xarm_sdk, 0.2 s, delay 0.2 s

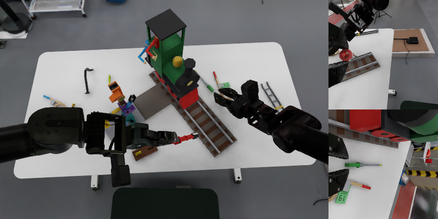R 579 -231 44, 70 46 -55, 56 -83 1, 20. L 332 -33 201, 10 -77 -63, -4 63 -78, 23. Camera 161 -12 856, 39 1 -92, 0 -100 -1
right.set_servo_cartesian([578.8, -230.6, 44.2, 178.6, -56.9, 35.3])
right.set_gripper_position(181)
left.set_servo_cartesian([331.6, -33.0, 201.3, -129.1, 1.8, -174.5])
left.set_gripper_position(205)

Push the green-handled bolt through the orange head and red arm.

right.set_servo_cartesian([590.0, -225.8, 37.5, 179.8, -56.7, 33.7])
right.set_gripper_position(194)
left.set_servo_cartesian([331.6, -33.0, 201.3, -129.2, 1.8, -174.4])
left.set_gripper_position(0)
